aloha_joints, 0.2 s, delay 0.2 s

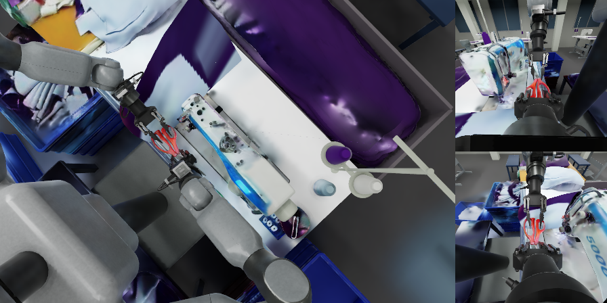R joints 21 55 -102 114 68 -20 5, 289 47 78, 3 53 -85, 100 -6 0, 32. L joints 6 -27 77 -90 -37 -24 34, 299 117 79, -4 -86 -51, -100 4 0, 41. Camera 390 -113 1280, 3 4 -100, 73 -69 0
[0.105, -0.476, 1.338, -1.576, -0.649, -0.412, 0.599, 0.46, 0.371, 0.963, -1.772, 1.983, 1.180, -0.357, 0.090, 0.35]

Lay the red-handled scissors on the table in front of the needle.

[0.094, -0.448, 1.335, -1.591, -0.654, -0.414, 0.619, 0.51, 0.371, 0.963, -1.772, 1.983, 1.180, -0.357, 0.090, 0.00]
